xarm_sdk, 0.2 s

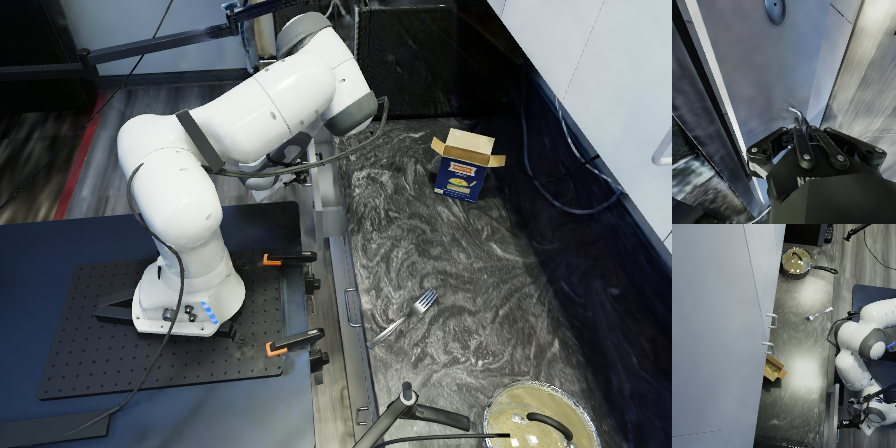R 221 495 -127, 63 26 -73, -76 1 -65, 9. Camera 189 -567 869, 8 66 -75, 99 -13 0
arm.set_servo_cartesian([221.0, 495.1, -127.0, -138.2, 12.0, -80.3])
arm.set_gripper_position(86)

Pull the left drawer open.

arm.set_servo_cartesian([163.1, 493.8, -128.4, -143.1, 13.1, -80.9])
arm.set_gripper_position(0)
